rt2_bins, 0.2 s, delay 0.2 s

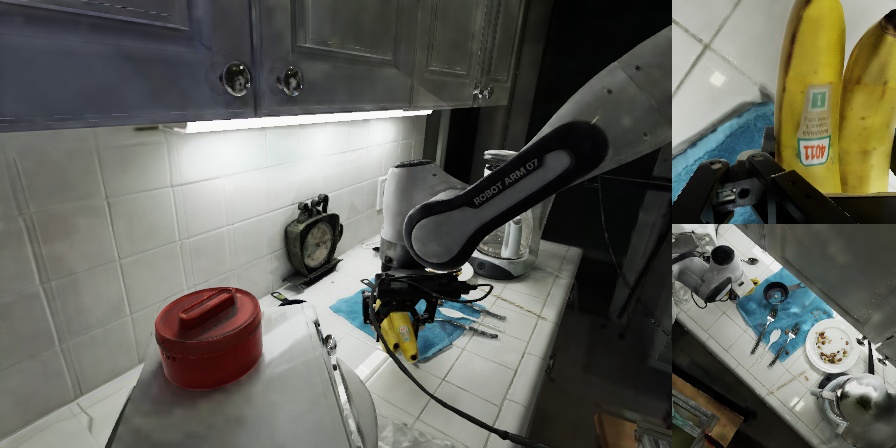R 546 -68 54, 0 -1 -100, 88 47 0, 65. Camera 395 525 506, 41 -85 -34, -90 -44 2

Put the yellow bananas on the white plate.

0 125 105 133 128 127 130 56
